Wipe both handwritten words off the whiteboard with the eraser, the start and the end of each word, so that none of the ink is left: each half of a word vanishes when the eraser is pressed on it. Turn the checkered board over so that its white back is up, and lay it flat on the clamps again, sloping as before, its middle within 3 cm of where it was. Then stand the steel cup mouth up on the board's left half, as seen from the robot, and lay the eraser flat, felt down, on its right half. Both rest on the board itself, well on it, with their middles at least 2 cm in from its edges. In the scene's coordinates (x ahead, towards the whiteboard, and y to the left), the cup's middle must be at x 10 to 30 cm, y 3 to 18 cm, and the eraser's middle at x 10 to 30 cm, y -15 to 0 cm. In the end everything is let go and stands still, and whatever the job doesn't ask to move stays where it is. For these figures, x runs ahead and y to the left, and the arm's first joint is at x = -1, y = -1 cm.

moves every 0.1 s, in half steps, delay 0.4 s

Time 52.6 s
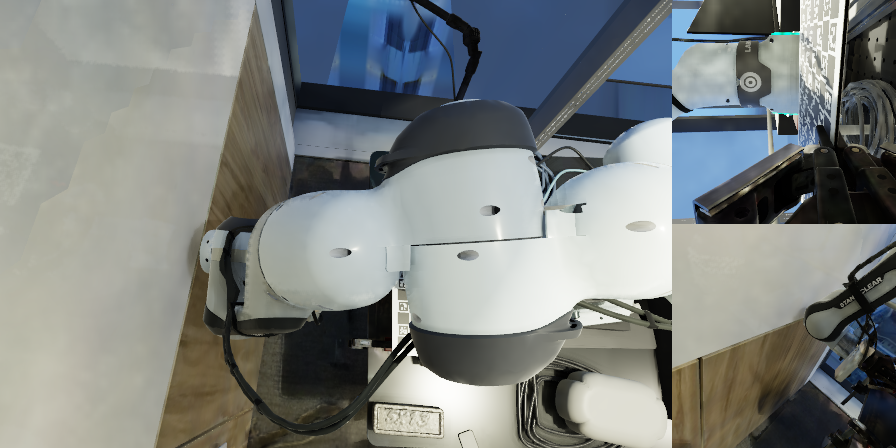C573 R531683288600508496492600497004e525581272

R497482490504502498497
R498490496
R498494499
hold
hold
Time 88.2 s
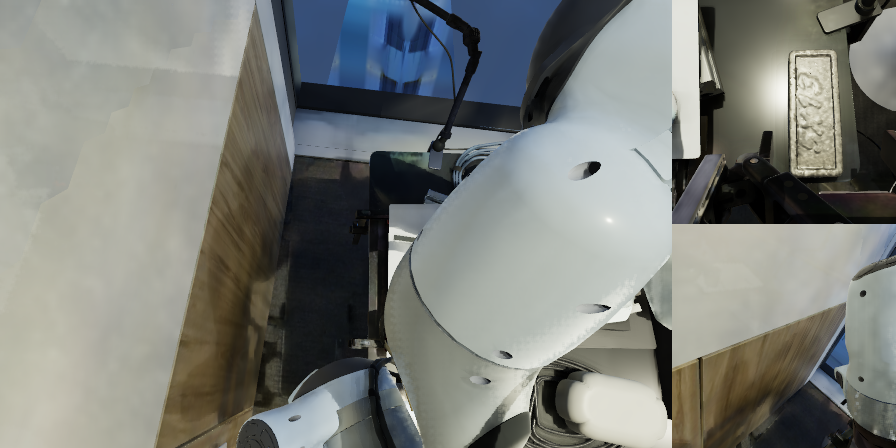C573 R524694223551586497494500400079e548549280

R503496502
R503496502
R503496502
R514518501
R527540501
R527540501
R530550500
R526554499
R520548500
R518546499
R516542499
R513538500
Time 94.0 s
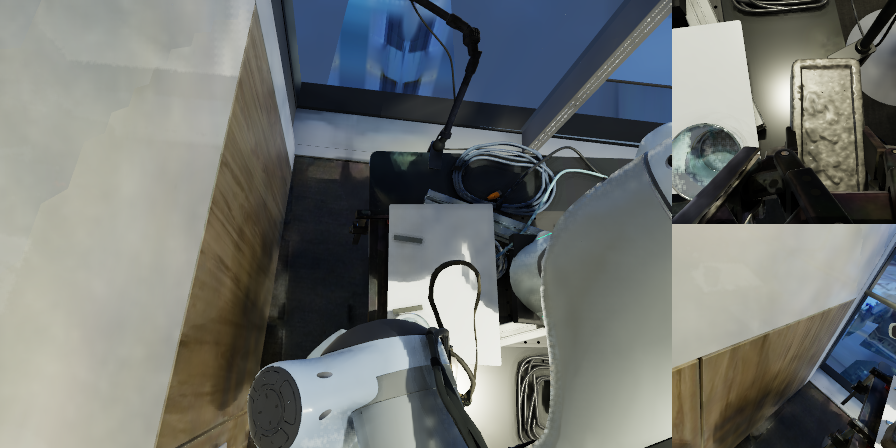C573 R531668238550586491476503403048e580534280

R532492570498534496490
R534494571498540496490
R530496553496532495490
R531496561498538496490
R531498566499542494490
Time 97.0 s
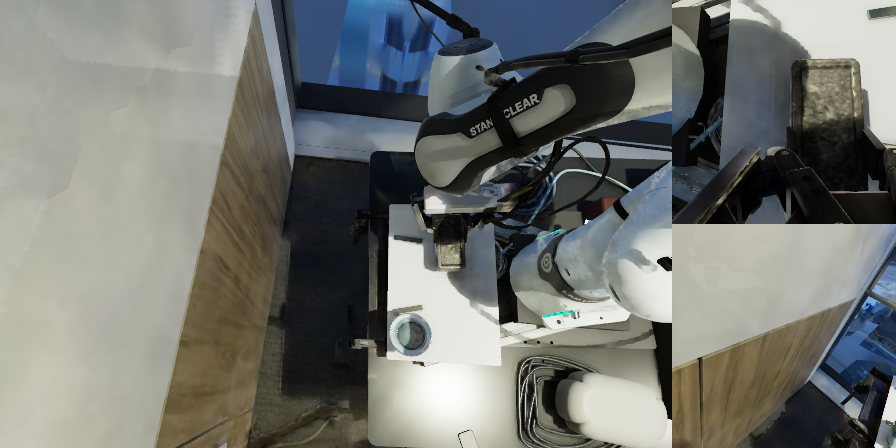C573 R551688302514587453401517501047e592532291

R501514498
R500510497
R498510499
R498510499
R500508500
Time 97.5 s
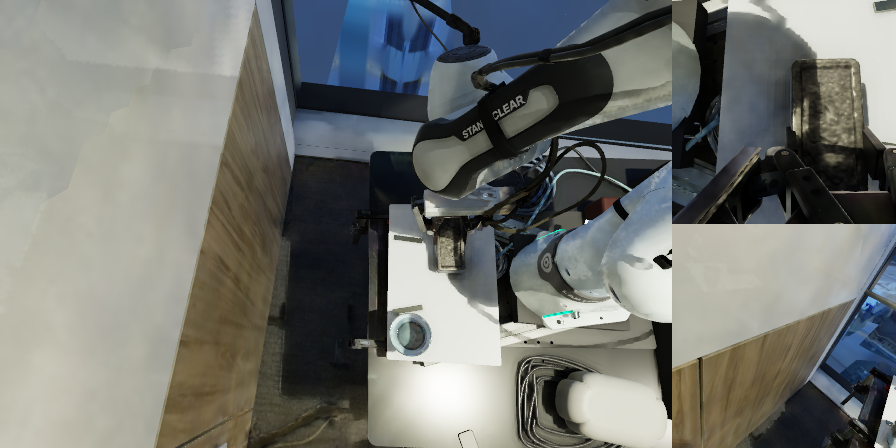C573 R551690301515587452402517501047e589532293

R500506500
hold
hold
hold
hold
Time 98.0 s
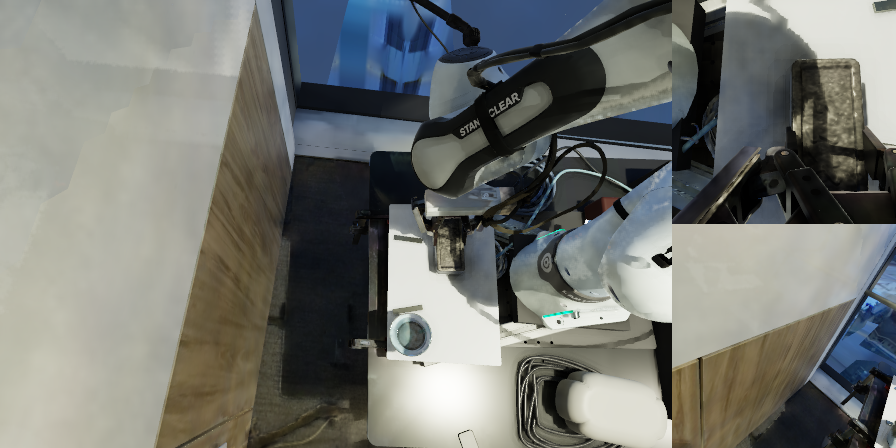C573 R551691301513586451401516502047e588532294

hold
hold
hold
hold
hold
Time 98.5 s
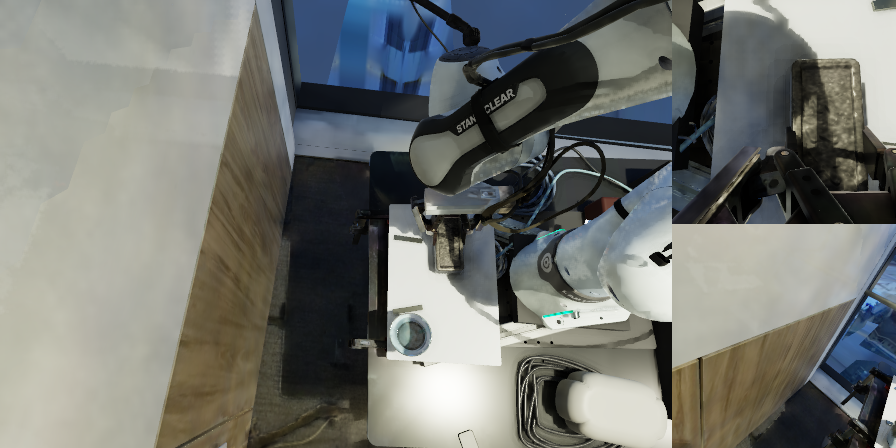C573 R551691301513586451401516501047e587532295

hold
R503500500501500498516
R501500498501500498516
R501498498501500498516
R503498500501500498510
R502498501
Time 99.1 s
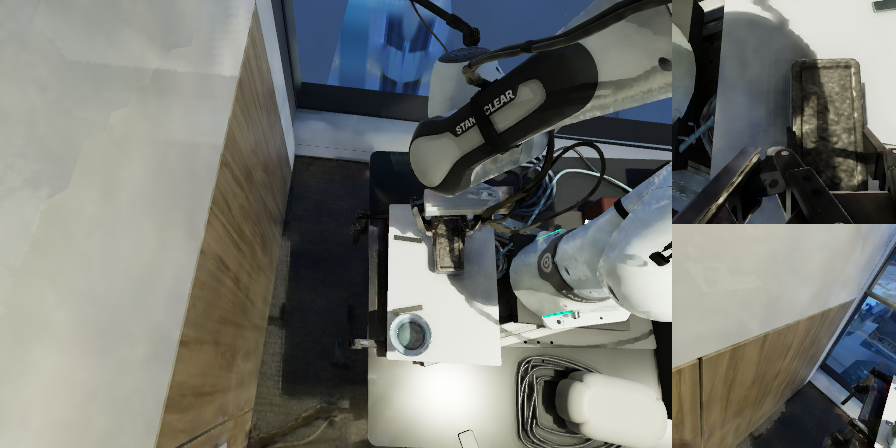C573 R551691301513586451401516501050e587532295

hold
hold
hold
hold
hold
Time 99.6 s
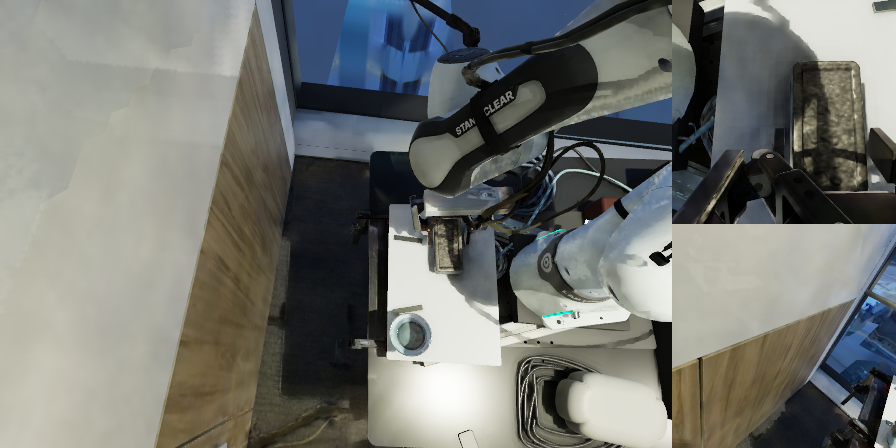C573 R551691301513586451401516501063e587532295

hold
hold
R500472513
R496442525
R491416536
R486398545
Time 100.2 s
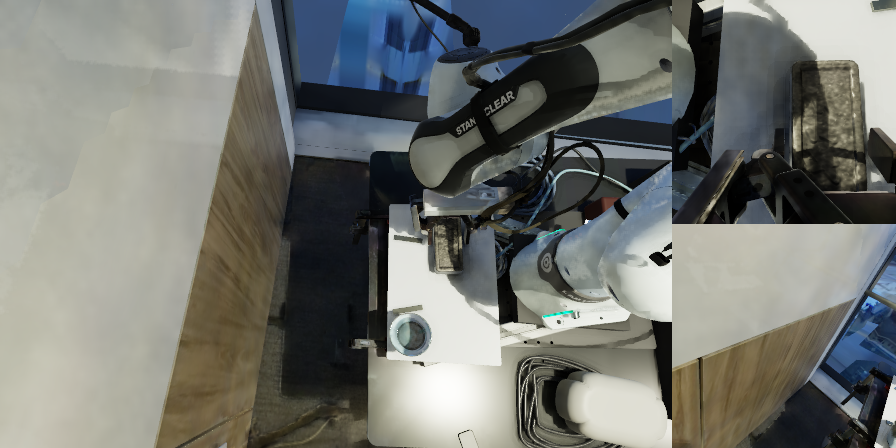C573 R551691301513586451401516501063e589532294

R487390548
R489390547
R491392546
R490394543
R493424530
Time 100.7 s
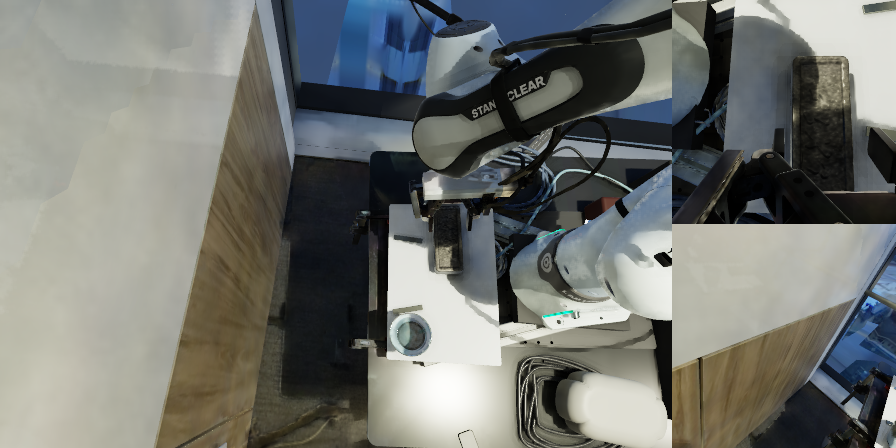C573 R549680307515587452401517500063e596531287

R495454516
R499480504494500501500
R504492498493500500500
R504494498493500500500
R503494500493500500500
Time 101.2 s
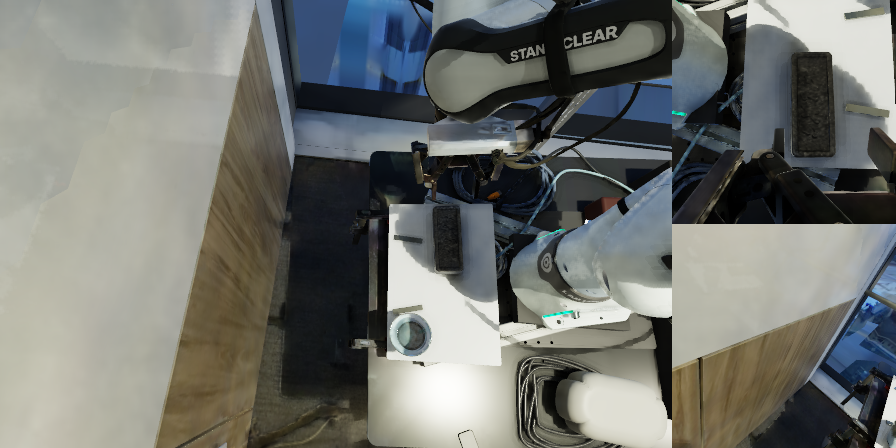C573 R547663315514588454401516502063e604532278

R500496500
hold
hold
hold
hold
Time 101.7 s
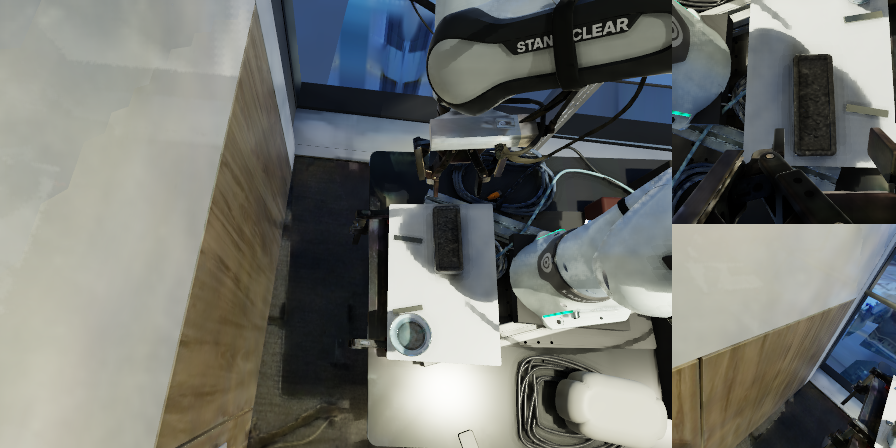C573 R548662314514587452401517502063e605532278

hold
hold
hold
hold
hold
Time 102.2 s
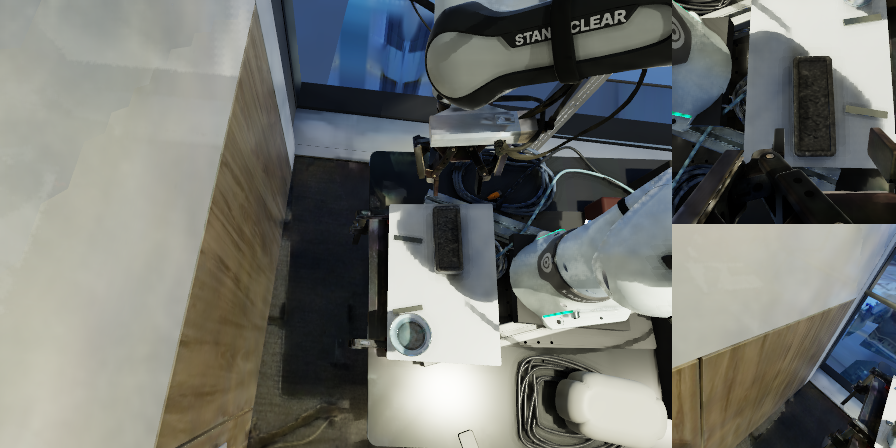C573 R548662315514586451401517501063e604532279

hold
hold
hold
hold
hold
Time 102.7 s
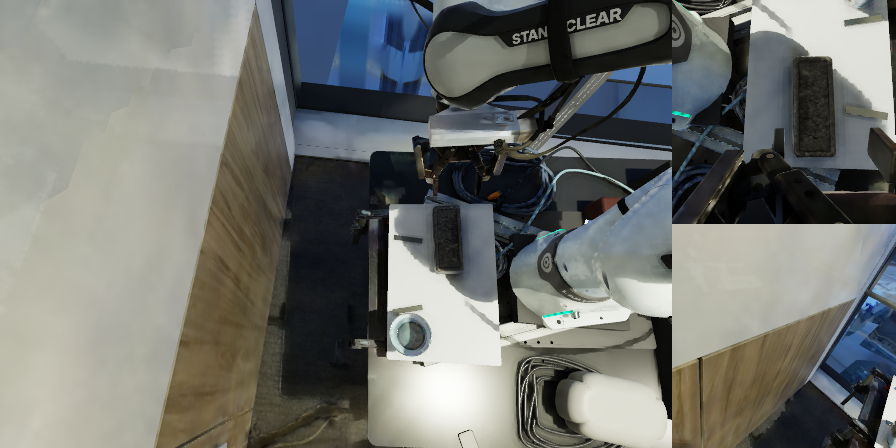C573 R548663315514586451401517501063e604532279

hold
hold
hold
hold
hold
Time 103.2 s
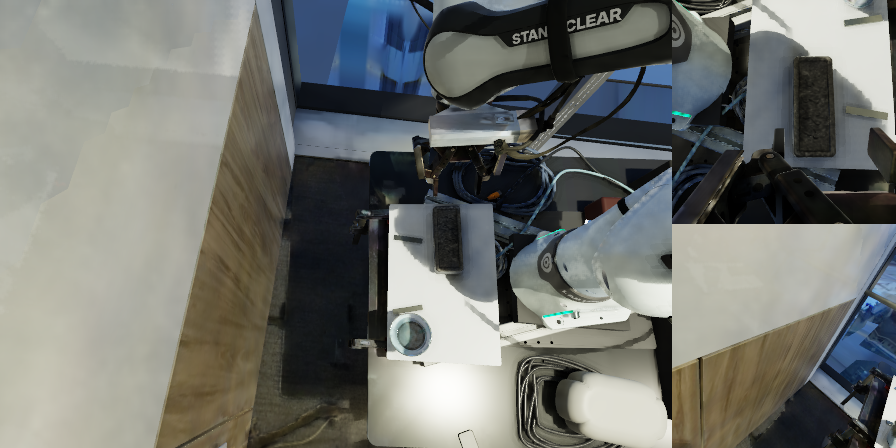C573 R548663315514586451401517501063e604532279

hold
hold
hold
hold
hold
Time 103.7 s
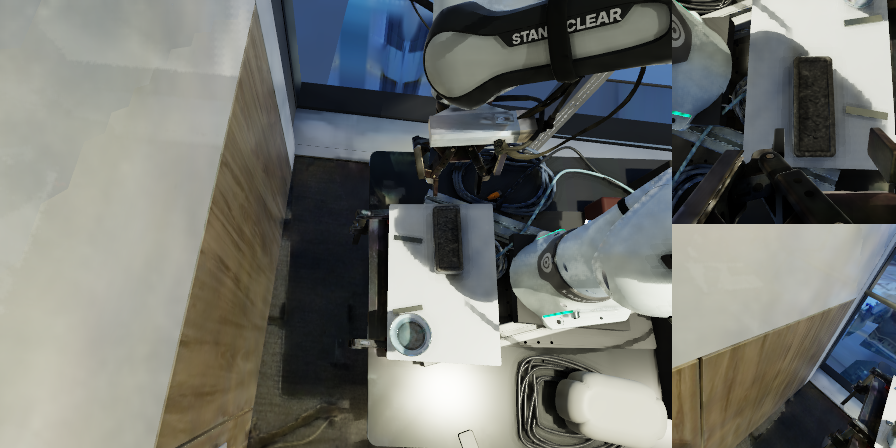C573 R548663315514586451401517501063e604532279

done
